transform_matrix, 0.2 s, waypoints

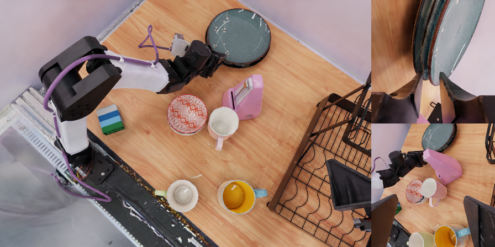R 323 -187 358, 73 62 -30, 38 -72 -58, 86. L 509 180 57, 84 7 -54, 54 4 84, 23. Camera 132 2 763, 19 17 -97, 65 -76 0
right matrix: 0.573 0.381 0.726 0.323 -0.305 -0.723 0.620 -0.187 0.761 -0.577 -0.298 0.358; gripper: 0.086
left matrix: -0.083 0.540 0.837 0.509 0.996 0.037 0.075 0.180 0.009 0.841 -0.541 0.057; gripper: 0.023

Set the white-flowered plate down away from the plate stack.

right matrix: 0.572 0.382 0.726 0.323 -0.305 -0.723 0.620 -0.187 0.761 -0.576 -0.297 0.358
left matrix: -0.077 0.534 0.842 0.509 0.997 0.039 0.066 0.181 0.003 0.845 -0.535 0.056; gripper: 0.019
